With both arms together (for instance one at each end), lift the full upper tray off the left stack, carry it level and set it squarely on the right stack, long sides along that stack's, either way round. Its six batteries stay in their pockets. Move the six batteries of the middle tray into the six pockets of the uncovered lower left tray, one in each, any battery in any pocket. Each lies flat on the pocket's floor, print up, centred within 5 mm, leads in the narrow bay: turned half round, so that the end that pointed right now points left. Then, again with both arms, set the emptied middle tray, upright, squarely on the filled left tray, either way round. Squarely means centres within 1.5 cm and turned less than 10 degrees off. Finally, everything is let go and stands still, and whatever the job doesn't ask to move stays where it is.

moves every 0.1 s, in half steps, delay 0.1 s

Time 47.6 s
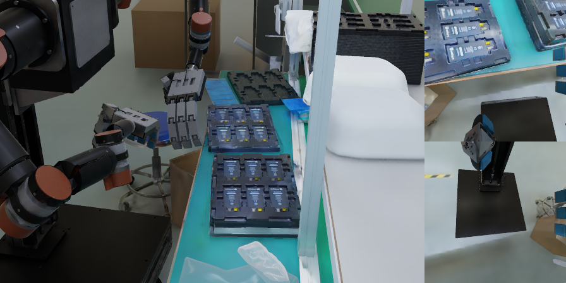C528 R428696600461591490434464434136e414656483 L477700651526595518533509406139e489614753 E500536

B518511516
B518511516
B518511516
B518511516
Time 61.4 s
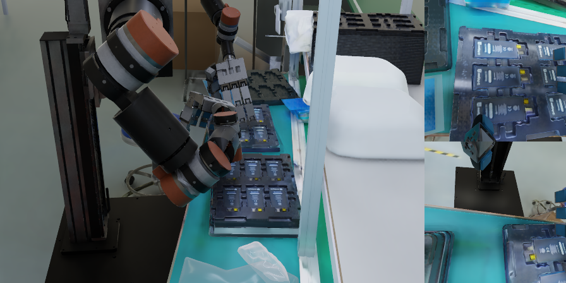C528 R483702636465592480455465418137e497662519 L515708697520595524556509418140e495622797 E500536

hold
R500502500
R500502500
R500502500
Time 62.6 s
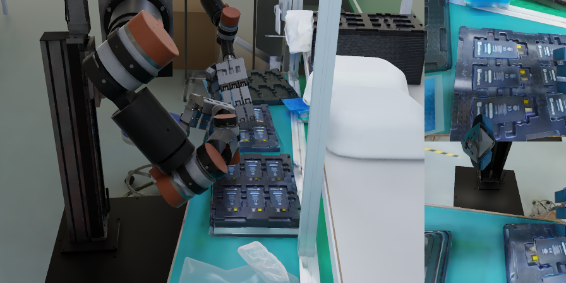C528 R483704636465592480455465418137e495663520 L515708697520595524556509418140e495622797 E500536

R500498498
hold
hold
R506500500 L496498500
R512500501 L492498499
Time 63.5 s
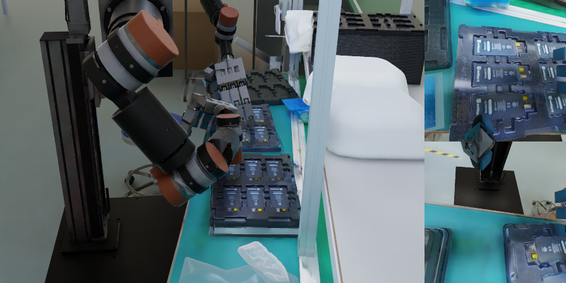C528 R484704636464591480456464418137e496663520 L514708697521595524557508418140e495622798 E500536

R504500498
R504500498
R504502500
R504502500
R504500500
R504500500
R504498498 L498498500
R502496498 L498494500
R502490500 L498490500
R504486500 L498486500
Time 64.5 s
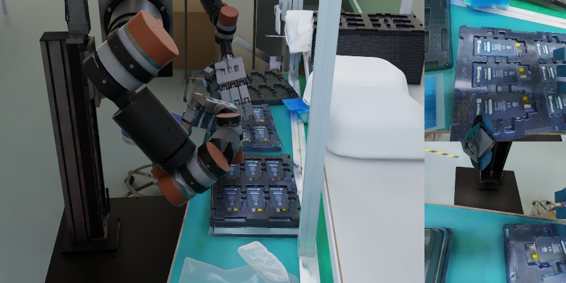C528 R484703636464591480456464418137e496662520 L514707697521595524557508418140e495621798 E500536

R504484498 L498482500
R504482498 L498480500
R501488506 L499490508
R501498514 L501498516
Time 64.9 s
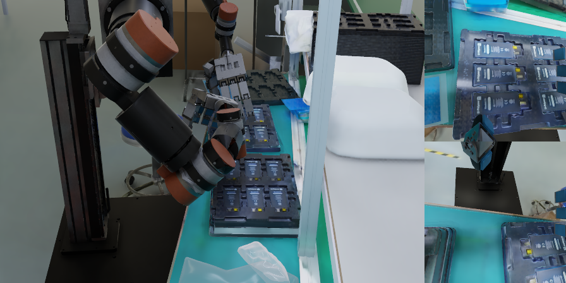C528 R485700636465591480455465418137e500660520 L513704697520595524556509418140e496618798 E500536

R500500526 L500500528
R499500536 L499500536
R498500544 L501502542
R498500546 L500502546
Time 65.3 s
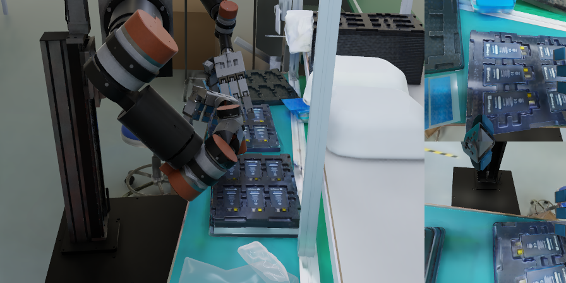C528 R485700642465591480455465418137e501660526 L513704703521595524556509418140e492617803 E500536

R498498544 L500500546
R497498542 L501500542
R498500530 L502500530
R498500520 L500500520
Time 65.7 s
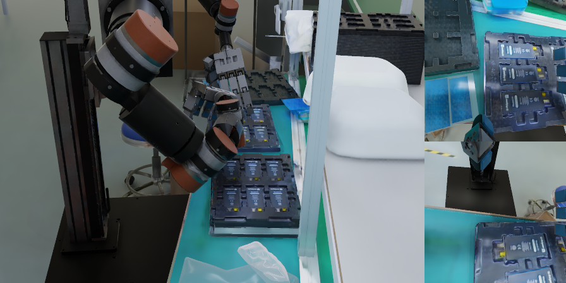C528 R485700651465592480455465418137e501660534 L513704712521595524556509418140e487617809 E500536

R499504510 L499506510e487512509
R500508502 L500510502e490516503
R500508500 L500508500
R500506500 L500506500
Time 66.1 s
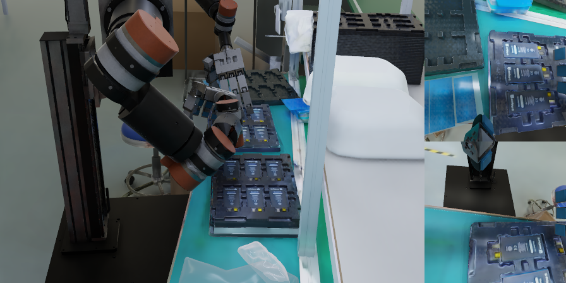C528 R485701653465592480455465418137e500660536 L513705714520595524556509418140e484618810 E500536

R494502499 L506504501
R486498499 L512500499
R491492493 L510494499
R497486488 L506490501
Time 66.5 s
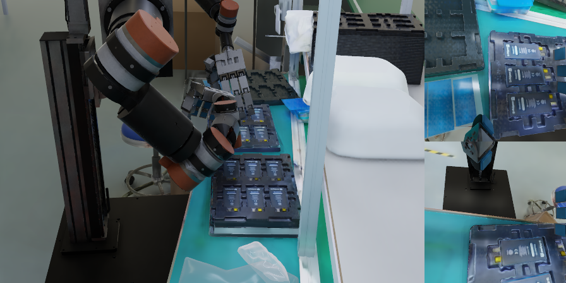C528 R483701653465591480455465418137e500661535 L514706714520595524556509418140e485619810 E500536

R501484468 L504486502
R500482450 L504480502
R506486426 L504480500498502500500
R510490408498502500500 L504482496498506500500
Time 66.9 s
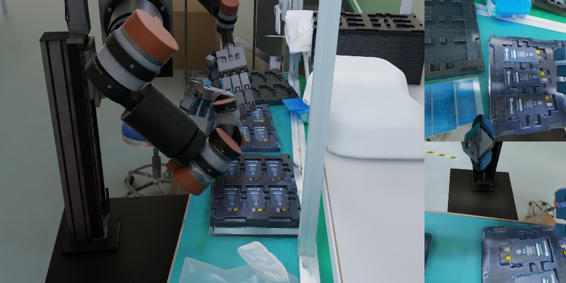C528 R483697644465591480456465417137e503658527 L515702714520595524556508418140e485617809 E500536

R511494401 L504492474494518501493
R511498395 L502500452490528503493
R510498409 L501510420485540507489
R509498424 L499516398481550506491e554586386
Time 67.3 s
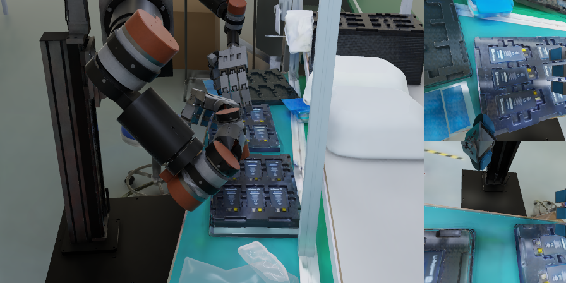C528 R485696624465591479455464418137e501656508 L515701707522597515541504409130e489621802 E500536

R505498446 L499514398481548506491e546580372
R503498464 L498512407485542507495
R501498484 L500508434490528505494
R500500496 L500504456492518503500
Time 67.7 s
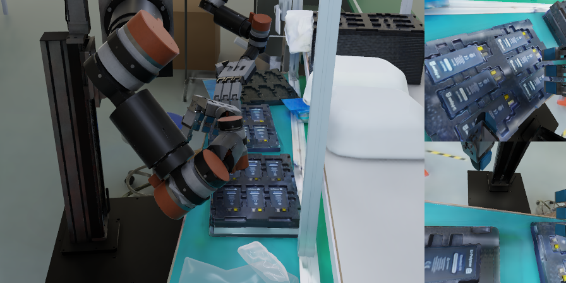C528 R485696613465591480455464418137e495656499 L515705688519598496509495401115e500634777 E500536

L500502480496508502500
L499500492
hold
hold
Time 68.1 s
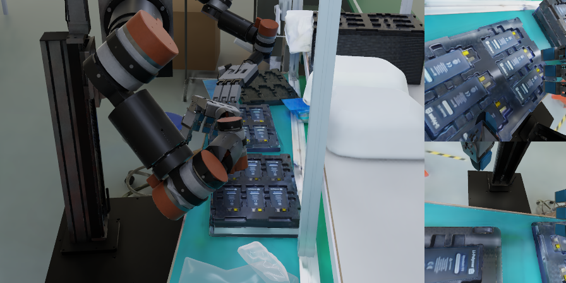C528 R485696613465591480455464418137e494656498 L515705683518598493503492400112e502636769 E500536

hold
L501498506502494498500
L501494510504488498500
R495498512 L502492522510476497511
R488498525 L504490530512464495511
R482500549 L501488542517456493516
